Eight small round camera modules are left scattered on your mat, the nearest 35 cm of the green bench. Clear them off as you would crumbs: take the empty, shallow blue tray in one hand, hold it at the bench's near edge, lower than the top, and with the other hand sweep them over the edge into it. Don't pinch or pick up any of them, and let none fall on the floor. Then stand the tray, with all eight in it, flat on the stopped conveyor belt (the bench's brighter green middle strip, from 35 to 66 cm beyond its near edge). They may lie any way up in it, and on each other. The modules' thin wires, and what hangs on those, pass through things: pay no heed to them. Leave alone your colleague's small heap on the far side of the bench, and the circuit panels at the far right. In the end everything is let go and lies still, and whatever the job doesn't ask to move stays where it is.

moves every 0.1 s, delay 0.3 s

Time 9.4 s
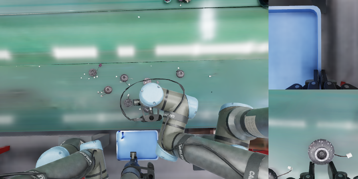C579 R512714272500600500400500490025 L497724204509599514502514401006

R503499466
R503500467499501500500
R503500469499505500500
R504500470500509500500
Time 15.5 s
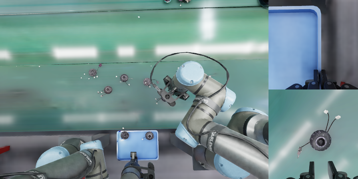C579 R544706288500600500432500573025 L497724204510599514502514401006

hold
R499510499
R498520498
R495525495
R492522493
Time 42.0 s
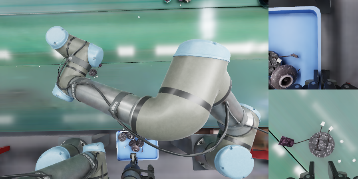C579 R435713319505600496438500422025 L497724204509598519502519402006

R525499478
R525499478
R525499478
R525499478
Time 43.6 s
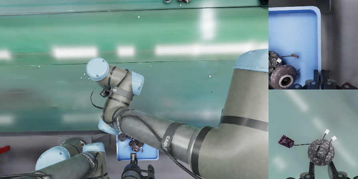C579 R472714290506600495438500422025 L497724204509598519502519402006

R525500480500518500500
R524500478500518500500
R522500477500518500500
R521499475500518500500
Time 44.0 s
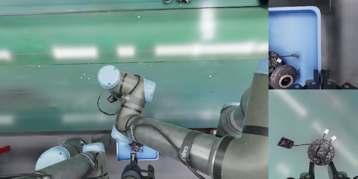C579 R482713282505600495429500430025 L497724204509598519502519402006

R519499474500518500500
R518499473500518500500
R516500472500518500500
R515500472500518500500
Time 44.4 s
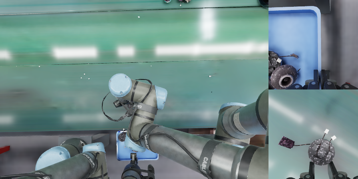C579 R490713274504600494415500448025 L497724204509598519502519402006

R513500471500518500500
R511499470500518500500
R509500469500518501500
R508500468500518501500
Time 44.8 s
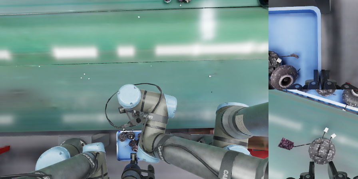C579 R496713265503600493405500469025 L497724204509598519502519402006

R506500467500515500500
R504499467500511500500
R501500467500505500500
R500500466
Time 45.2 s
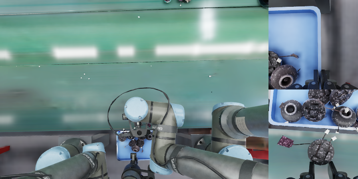C579 R500713252500600493400500494025 L497724204509598519502519402006

R499500466
R500500466
R507483481
R514466495
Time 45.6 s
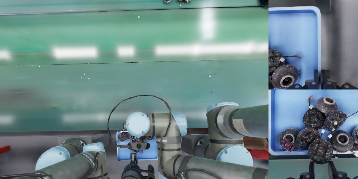C579 R501713242500600493400500498025 L497724204509598519502519402006

R538464520501500500500
R557477533502500500500
R572487544
R571487543502500500500
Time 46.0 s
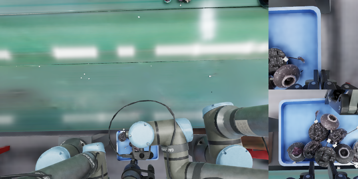C579 R505706236500600493400500498025 L497724204509598519502519402006

R571487543502500500500
R571487543
R571487543502500500500
R572487543502500500500
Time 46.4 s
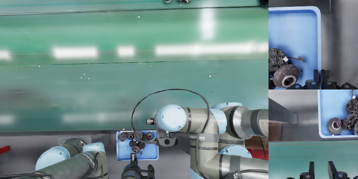C579 R532700253500600496400500498025 L497724204509598519502519402006

R571488542503500500500
R570488542
R555490534
R543491526501500500500
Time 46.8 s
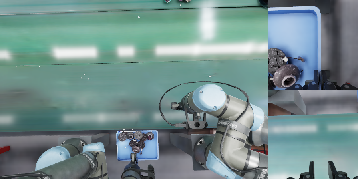C579 R554696267500600498400500498025 L497724204509598519502519402006

R521495513
R509498506
hold
hold
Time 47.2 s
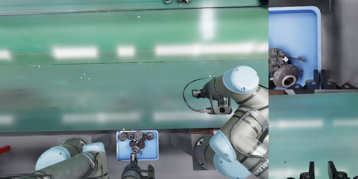C579 R573692279500600499400500498025 L497724204509598519502519402006

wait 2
L500491500
L500482500
L500474500
L500474500
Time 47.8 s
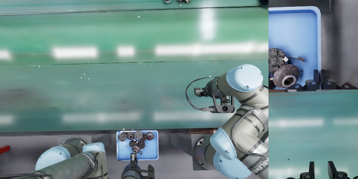C579 R574692280500600500400500498025 L497724204509598519502519402006

L500471500
L501469500
L501465507499500499494
L501463514498500499494
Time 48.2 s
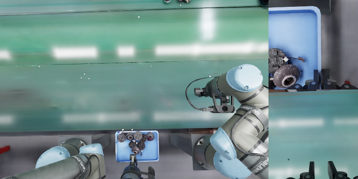C579 R574692280500600500400500498025 L497716204509598519502519402006

L500474536
L500487552498500500494
L499500566
L500501566498500500494
